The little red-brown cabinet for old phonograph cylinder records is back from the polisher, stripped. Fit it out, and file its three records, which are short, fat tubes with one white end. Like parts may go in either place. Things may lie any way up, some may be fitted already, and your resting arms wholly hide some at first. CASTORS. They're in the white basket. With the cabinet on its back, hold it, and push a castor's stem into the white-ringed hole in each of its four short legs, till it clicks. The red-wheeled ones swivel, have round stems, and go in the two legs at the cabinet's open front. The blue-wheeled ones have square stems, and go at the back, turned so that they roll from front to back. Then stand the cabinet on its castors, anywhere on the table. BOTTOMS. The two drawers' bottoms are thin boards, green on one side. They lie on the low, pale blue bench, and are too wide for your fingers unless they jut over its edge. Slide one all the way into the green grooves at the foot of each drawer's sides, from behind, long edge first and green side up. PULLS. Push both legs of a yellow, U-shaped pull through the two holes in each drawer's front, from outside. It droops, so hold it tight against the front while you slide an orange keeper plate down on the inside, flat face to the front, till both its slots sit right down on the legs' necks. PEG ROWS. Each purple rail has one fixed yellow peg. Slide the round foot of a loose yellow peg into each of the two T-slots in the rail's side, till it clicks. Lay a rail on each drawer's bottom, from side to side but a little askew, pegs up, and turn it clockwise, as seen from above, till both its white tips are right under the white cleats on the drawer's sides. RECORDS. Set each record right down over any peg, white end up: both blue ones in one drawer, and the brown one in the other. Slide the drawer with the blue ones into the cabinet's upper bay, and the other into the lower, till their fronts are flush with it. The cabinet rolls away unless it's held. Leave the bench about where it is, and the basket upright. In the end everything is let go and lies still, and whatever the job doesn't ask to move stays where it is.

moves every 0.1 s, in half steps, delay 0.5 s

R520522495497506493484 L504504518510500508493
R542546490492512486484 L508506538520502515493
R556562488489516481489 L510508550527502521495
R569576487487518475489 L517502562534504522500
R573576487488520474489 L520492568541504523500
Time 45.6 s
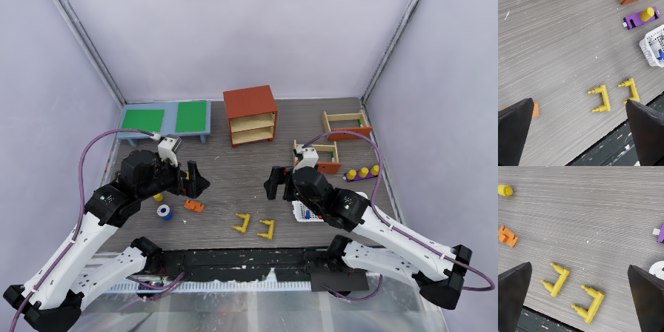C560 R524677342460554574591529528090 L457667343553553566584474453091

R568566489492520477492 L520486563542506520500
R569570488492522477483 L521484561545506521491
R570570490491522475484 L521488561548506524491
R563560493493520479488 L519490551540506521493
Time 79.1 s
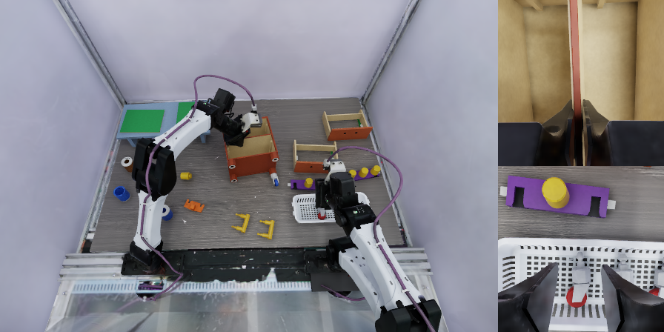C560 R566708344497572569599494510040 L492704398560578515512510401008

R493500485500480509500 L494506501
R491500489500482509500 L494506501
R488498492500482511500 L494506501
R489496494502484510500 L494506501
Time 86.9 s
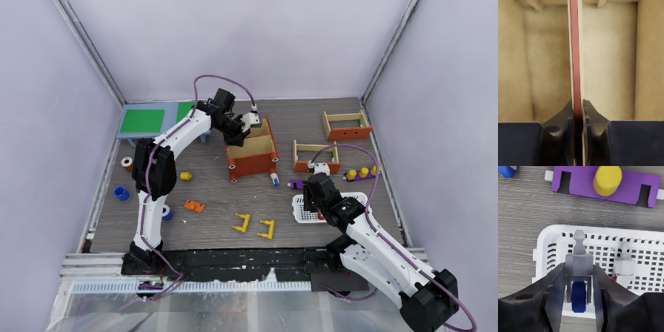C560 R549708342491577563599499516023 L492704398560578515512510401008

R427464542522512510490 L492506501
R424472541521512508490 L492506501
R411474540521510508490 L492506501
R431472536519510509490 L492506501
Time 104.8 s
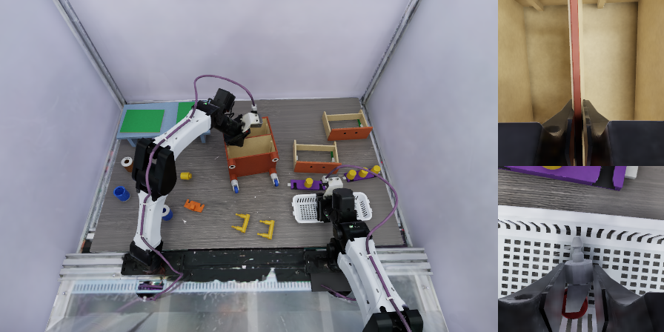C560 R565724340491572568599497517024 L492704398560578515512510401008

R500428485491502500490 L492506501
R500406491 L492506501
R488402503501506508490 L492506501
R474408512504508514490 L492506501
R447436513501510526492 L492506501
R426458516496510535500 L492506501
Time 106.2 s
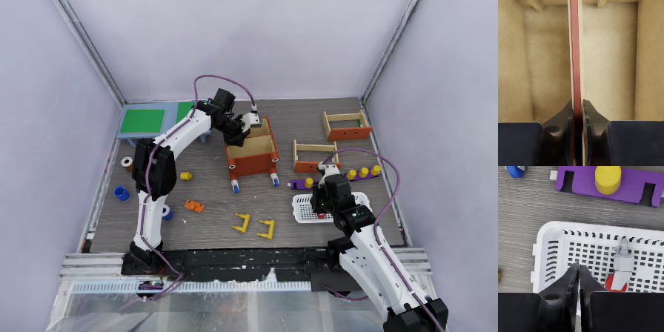C560 R556708342481574565598510516000 L492704398560578515512510401008

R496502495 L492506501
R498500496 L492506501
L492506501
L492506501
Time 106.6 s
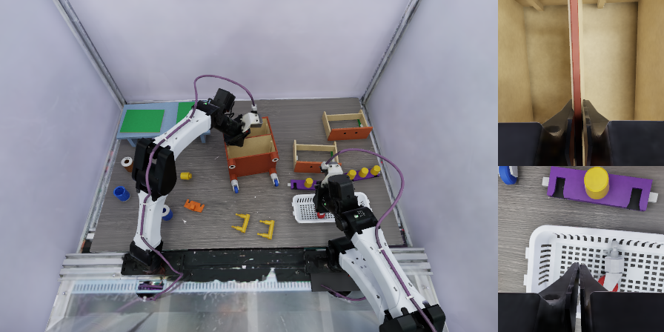C560 R556707342482572567598509516000 L492704398560578515512510401008

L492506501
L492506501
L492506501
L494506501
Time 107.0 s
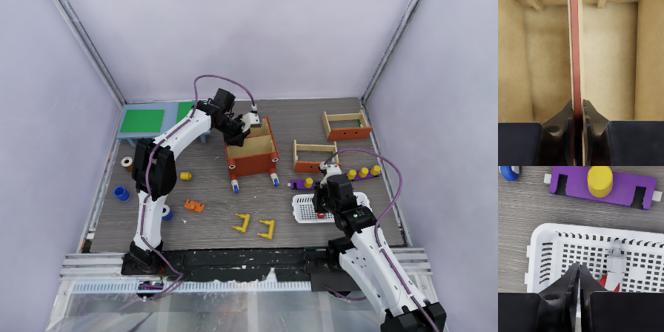C560 R556708342481573566598509518000 L492704398560578515512510401008

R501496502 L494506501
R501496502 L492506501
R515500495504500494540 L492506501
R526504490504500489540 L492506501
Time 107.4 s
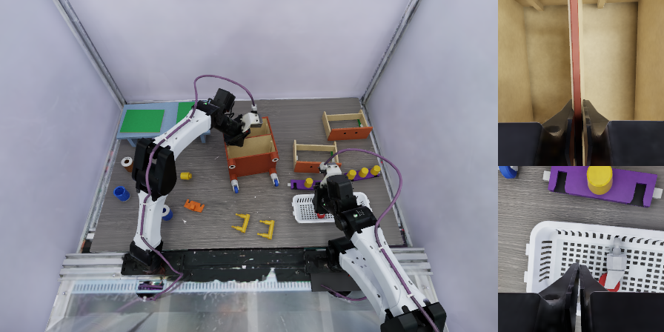C560 R556708341482574565598509517000 L492704398560578515512510401008

R535508484505500487534 L492506501
R536512484502500486500 L492506501
R531520482500498485500 L492506501
R527526481498498486500 L492506501
R522526481498496486500 L492506501
R523522483499498487500 L492506501
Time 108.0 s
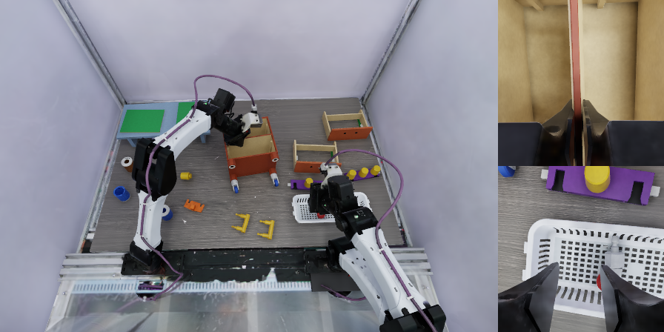C560 R557707341483573566598508517039 L492704398560578515512510401008

R524520485499498487500 L492506501
R523520487499498487500 L492506501
R517520488498498490500 L492506501
R509518491497496493500 L492506501
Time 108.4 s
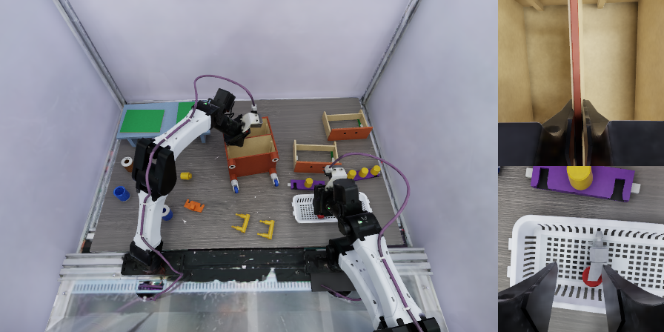C560 R561707339487572568599504516041 L492704398560578515512510401008

R507516492498496495500 L492506501
R506514495 L492506501
R504514494 L492506501
R502514495 L492506501
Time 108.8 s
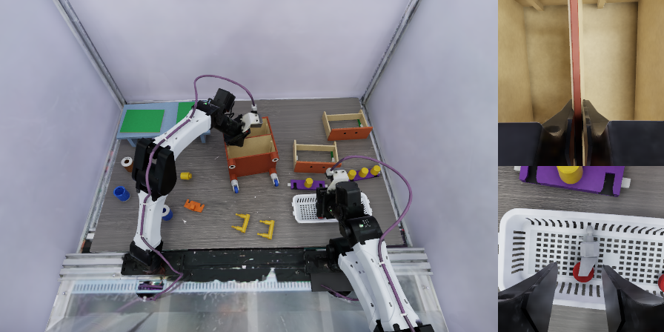C560 R563708338490572568599500515041 L492704398560578515512510401008

R500512496 L492506501
R499506498 L492506501
L492506501
L492506501
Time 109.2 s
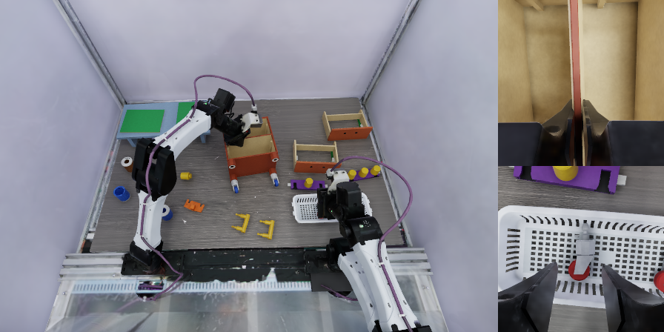C560 R564709337491573568599498515041 L492704398560578515512510401008

L492506501
L492506501
L492506501
L492506501
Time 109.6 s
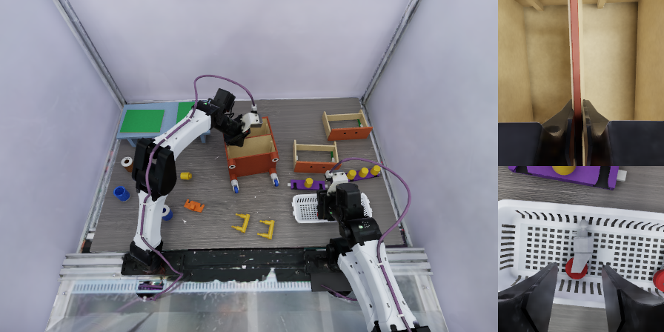C560 R565710337491574567599497516041 L492704398560578515512510401008

L492506501
L492506501
L494506501
L492506501
L492506501
L492506501
L492506501
L492506501
L492506501
L492506501
L492506501
R502504510504504500500 L492506501
R505508522509506500500 L492506501
R503512531511506500500 L492506501
R502510539513504501500 L492506501
R499514538512504501500 L492506501
R501522532507504501500 L492506501
R501526526 L492506501
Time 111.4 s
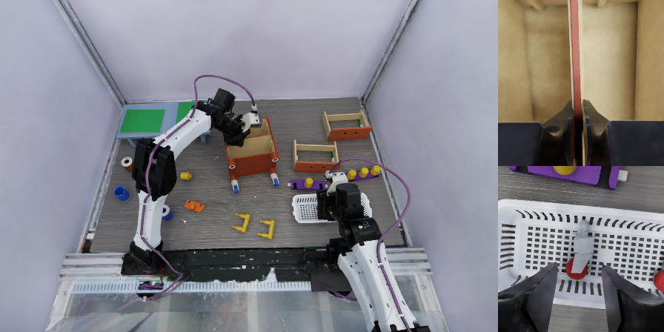C560 R565711337491573567599497517041 L492704398560578515512510401008

R501526522503502501500 L492506501
R499514518 L492506501
R499512513 L492506501
R499510512 L492506501
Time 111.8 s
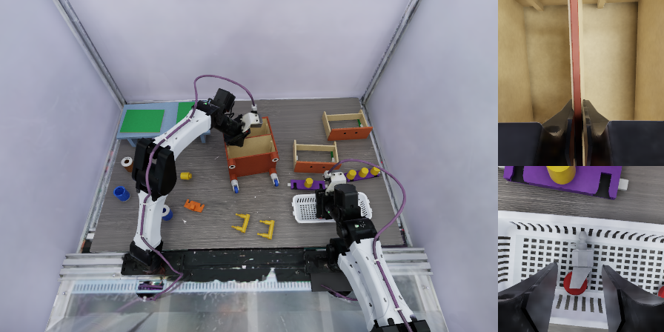C560 R564715340491571570599497516041 L492704398560578515512510401008

R499512507502500499500 L492506501
R500512504 L492506501
R501512502499502498500 L492506501
R502516499 L492506501
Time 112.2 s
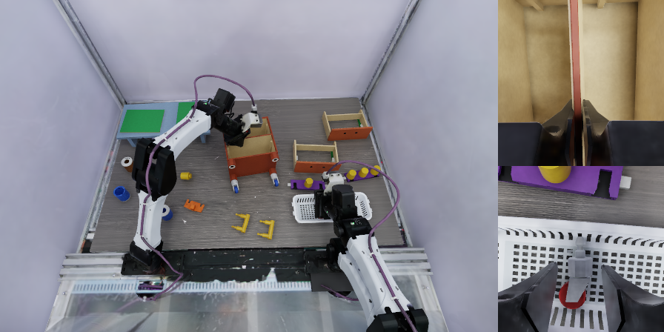C560 R565720342492572569599497515041 L492704398560578515512510401008

R501518497497502499500 L492506501
R502512499 L492506501
R501504502 L492506501
R500500504 L492506501
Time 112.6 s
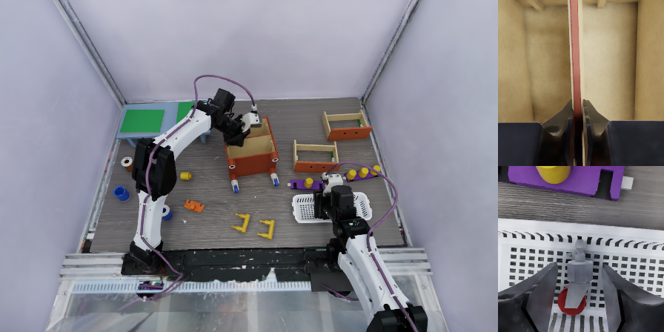C560 R565722342492571570599497515041 L492704398560578515512510401008

R500500504 L492506501
L492506501
L492506501
L492506501
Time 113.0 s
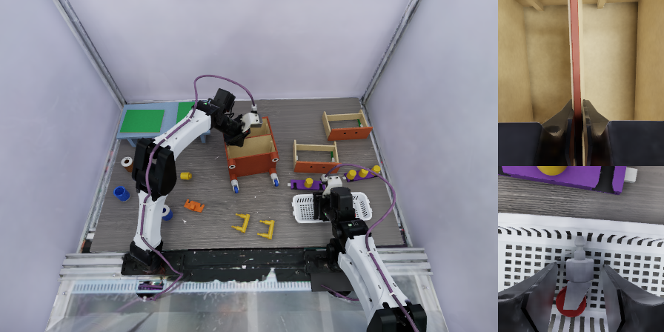C560 R565724341492572569599497515041 L492704398560578515512510401008

L492506501
L492506501
L492506501
L492506501
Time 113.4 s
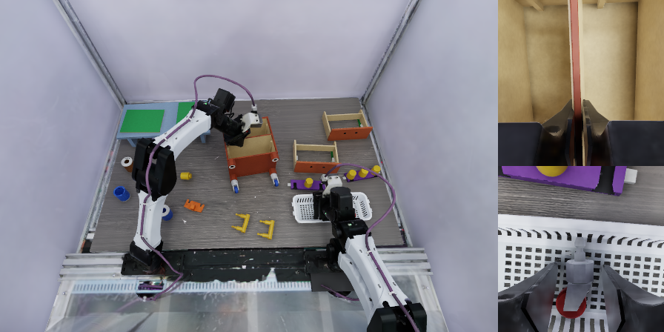C560 R565724342492572569599497515041 L492704398560578515512510401008

L492506501
L492506501
L492506501
R500498500500500500460 L492506501
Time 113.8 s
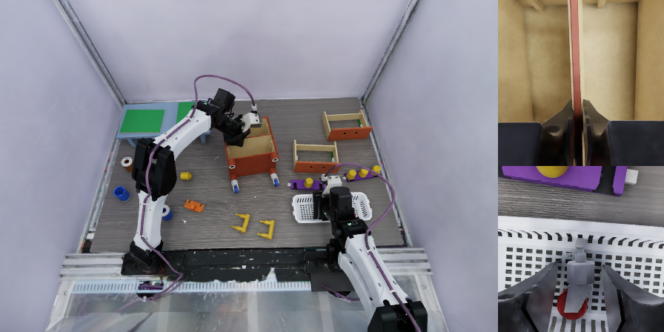C560 R565724342492572569599497514041 L492704398560578515512510401008

R500500500500500500460 L492506501
R500500500500500500473 L492506501
R500500500500500500478 L492506501
R500500500500498500478 L492506501
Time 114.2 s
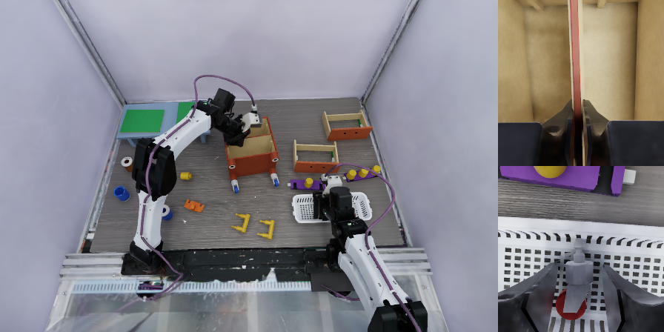C560 R565724342493572569599497514041 L492704398560578515512510401008

R500500500500500500478 L492506501
R501478493496498500490 L492506501
R502456486491500500490 L492506501
R502430484491500500490 L492506501
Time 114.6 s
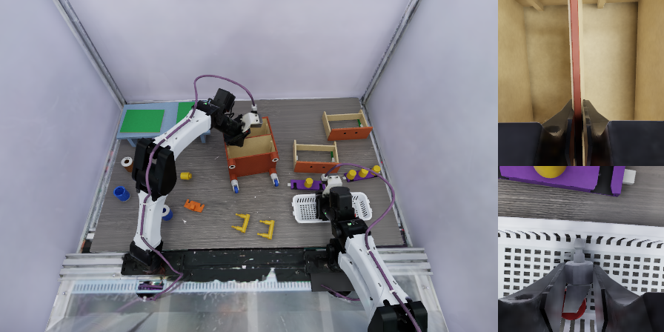C560 R565724342493572569599497514023 L492704398560578515512510401008

R501410488494502501490 L492506501
R487408499500504509490 L492506501
R470414507503504516490 L492506501
R443438510501504526490 L492506501
R424460512498504534490 L492506501
R419474515495508537490 L492506501
R418472522498510540490 L492506501
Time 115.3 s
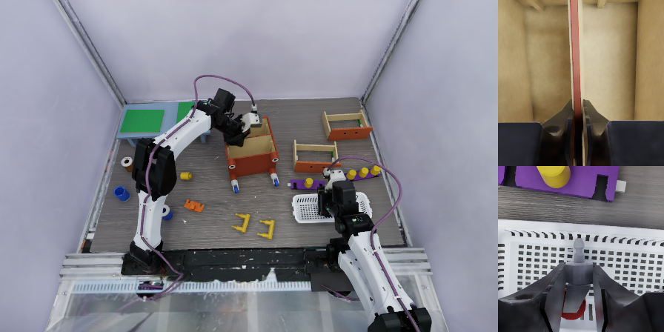C560 R565714342493573568599497514023 L492704398560578515512510401008

R415456534506510541490 L492506501
R410444543512510545490 L492506501
R432446539514508535490 L492506501
R430446538513508538490 L492506501
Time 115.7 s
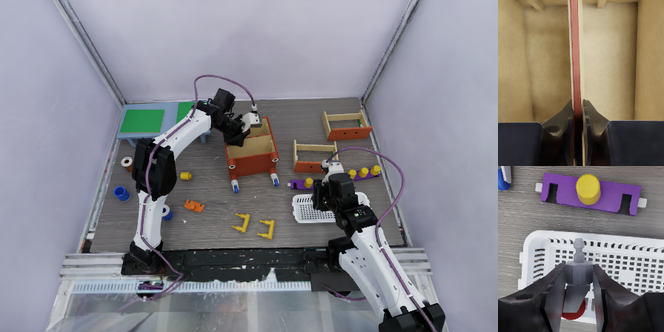C560 R556706343484572567598508516023 L492704398560578515512510401008

R422446537512506541490 L492506501
R411446536511502543490 L492506501
R402444536510498546490 L492506501
R397440535510498550490 L492506501
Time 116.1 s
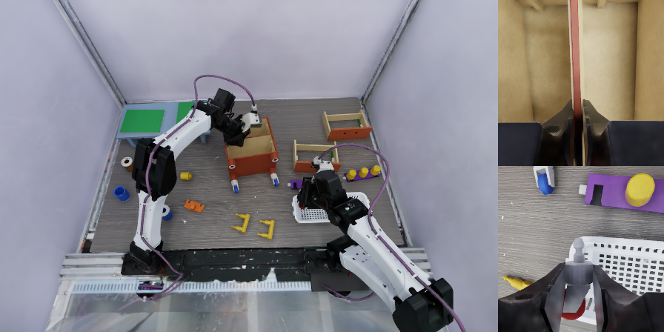C560 R545706345473572564596524514023 L492704398560578515512510401008

R398436533510496550490 L492506501
R392438529508494551490 L492506501
R389440526506494552490 L492506501
R399438524509494549490 L492506501
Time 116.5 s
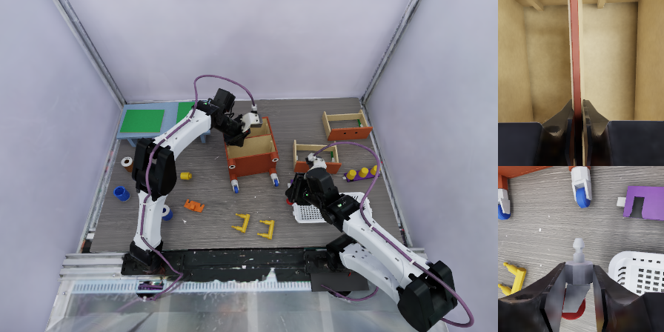C560 R535705347464567565592538513023 L492704398560578515512510401008

R398440522506494548490 L492506501
R395440521505494550490 L492506501
R407444518505494544490 L492506501
R402444520503494545490 L492506501
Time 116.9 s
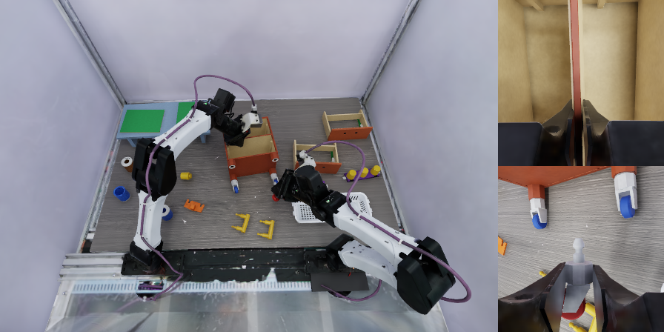C560 R523705350453561563584552512023 L492704398560578515512510401008

R402438520504494547490 L492506501
R404438521505494546490 L492506501
R413444517506494541490 L492506501
R426444516506496537490 L492506501
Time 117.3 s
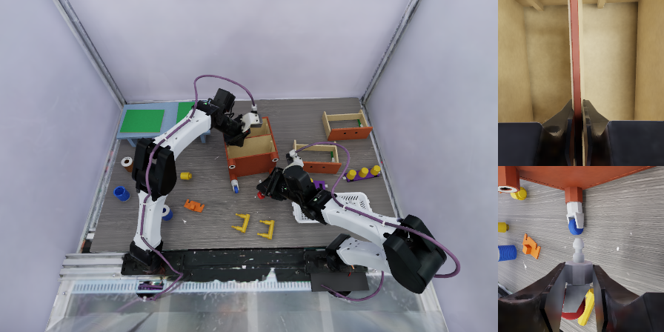C560 R510705352442555561575565512023 L492704398560578515512510401008

R435444516506496532490 L492506501
R449446514506496528490 L492506501
R463450519507496521490 L492506501
R473454523507496516490 L492506501
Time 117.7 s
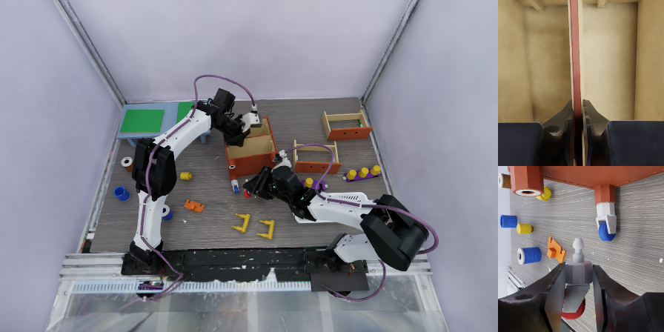C560 R499706353435548558565575510023 L492704398560578515512510401008

R477458526506496513490 L492506501
R482462528506496513490 L492506501
R484466527507496510490 L492506501
R489468529506498508490 L492506501
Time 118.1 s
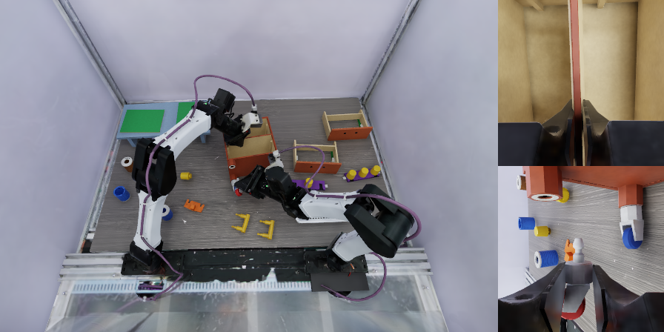C560 R492706355431543558558581509023 L492704398560578515512510401008

R487466525506498508490 L492506501
R489464518507498510490 L492506501
R489468514506496508490 L492506501
R492470510506496508490 L492506501
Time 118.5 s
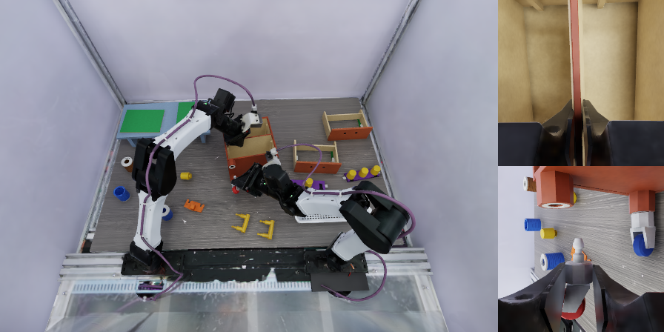C560 R489705356429541557556582510023 L492704398560578515512510401008

R492470510506496508490 L492506501
R492468512506498508490 L492506501
R492468512506498508490 L492506501
R492470510508498507490 L492506501
